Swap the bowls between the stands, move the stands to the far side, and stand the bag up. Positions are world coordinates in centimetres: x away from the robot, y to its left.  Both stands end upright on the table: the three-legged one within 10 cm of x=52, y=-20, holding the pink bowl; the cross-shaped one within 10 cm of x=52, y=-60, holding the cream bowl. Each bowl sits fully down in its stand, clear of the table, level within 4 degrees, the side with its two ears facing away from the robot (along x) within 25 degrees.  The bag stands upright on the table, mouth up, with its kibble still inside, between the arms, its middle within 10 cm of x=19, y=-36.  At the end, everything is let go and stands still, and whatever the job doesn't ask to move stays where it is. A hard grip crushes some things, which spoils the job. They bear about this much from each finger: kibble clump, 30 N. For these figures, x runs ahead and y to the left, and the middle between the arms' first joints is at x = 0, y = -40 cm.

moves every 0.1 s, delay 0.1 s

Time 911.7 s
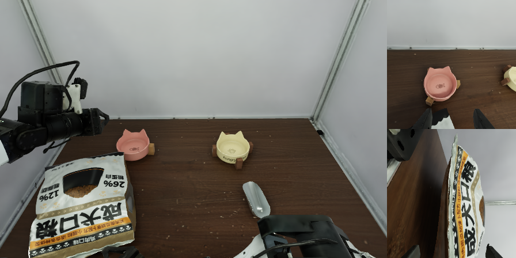C538 R450648313416516551494402521068 L435598389524545586597485480044

R500502500
R500502500
R500502500
R500502500
R500502500
R500502500
R500502500
R500502500
R500502500
R500502500
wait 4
R491503506
R483504513
R473504519
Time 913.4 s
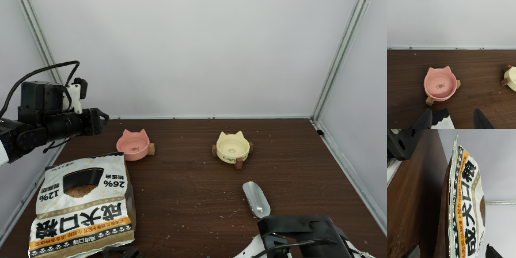C538 R448651313416518551492403521068 L435598389524545586597485480044

R469499521
R470494523
R475492519
R479492514
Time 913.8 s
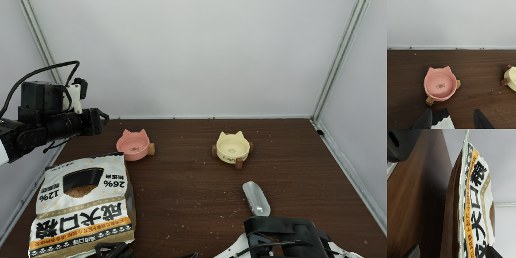C538 R441653319416518552493403522068 L435598389524546586597485480044

R482493510
R484492508
R486491509
R487491510
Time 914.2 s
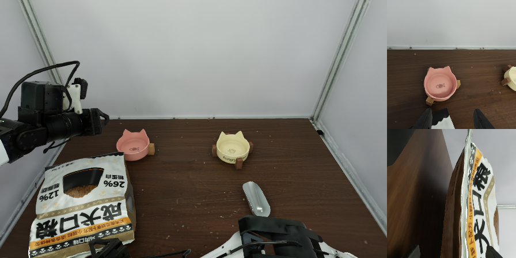C538 R437654320416518551492403522068 L435598389524546586597485480044

R487490510
R487490511
R489489509
R492489507
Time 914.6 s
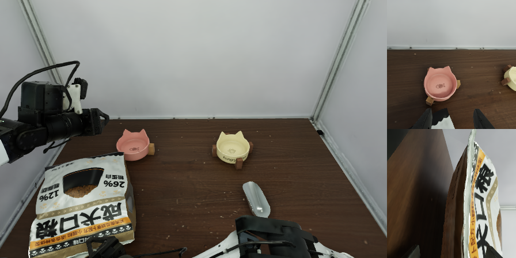C538 R435655322416519551492403522068 L435598389524546586597485480044

R494488506
R494487505502500502500
R494487505502500503500
R494486505502500503500
